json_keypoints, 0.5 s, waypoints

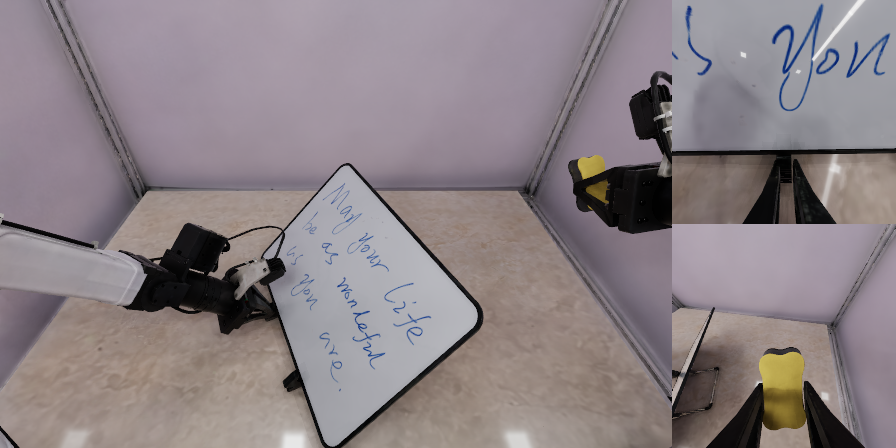R 276 -329 335, 88 17 -45, 19 -98 1, 37. L 308 140 32, 27 -63 -73, -92 -39 0, 13. Camera -86 2 583, 76 0 -65, 0 -100 -1
{"right": {"points": [170.6, -349.0, 388.9, 270.4, -301.0, 334.7, 281.3, -356.5, 335.0]}, "left": {"points": [275.0, 215.6, 119.5, 292.4, 133.2, 32.4, 322.7, 146.2, 32.4]}}

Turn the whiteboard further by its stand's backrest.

{"right": {"points": [170.8, -349.1, 388.8, 274.2, -318.8, 334.9, 278.1, -338.5, 335.0]}, "left": {"points": [270.2, 209.4, 119.3, 292.8, 129.7, 31.9, 311.2, 137.4, 31.9]}}
